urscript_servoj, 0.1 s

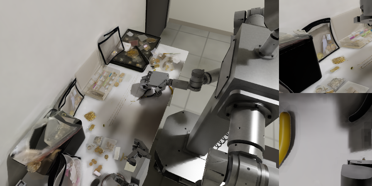R joints -112 119 -150 89 75 54 54, 410 -76 20, 6 -3 -100, -88 47 -7, 53, tips -58 -62 139, -74 -125 141, -49 -141 138, -6 -90 64. L joints -81 -46 -128 90 -114 -125 -10, 362 426 148, 94 -1 -35, 0 -100 2, 129, tips -62 47 147, -95 192 126, -74 219 119, -11 105 32. Camera 212 605 954, 23 -54 -81, -92 -39 0
servoj([-1.9597, 2.0693, -2.6225, 1.5604, 1.3096, 0.9435, 0.9493]) # right
rq_move(146) # right
set_thumb([-0.058, -0.062, 0.139]) # right
set_index([-0.074, -0.125, 0.141]) # right
set_middle([-0.049, -0.141, 0.138]) # right
set_ring([-0.006, -0.090, 0.064]) # right
servoj([-1.4156, -0.8084, -2.2390, 1.5735, -1.9812, -2.1768, -0.1794]) # left
rq_move(0) # left
set_thumb([-0.062, 0.047, 0.147]) # left
set_index([-0.095, 0.192, 0.126]) # left
set_middle([-0.074, 0.219, 0.119]) # left
set_ring([-0.011, 0.105, 0.032]) # left

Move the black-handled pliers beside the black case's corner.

servoj([-1.9562, 2.0720, -2.6130, 1.5441, 1.3086, 0.9422, 0.9570]) # right
rq_move(163) # right
set_middle([-0.040, -0.120, 0.127]) # right
servoj([-1.4103, -0.8129, -2.2429, 1.5838, -1.9834, -2.1752, -0.1851]) # left
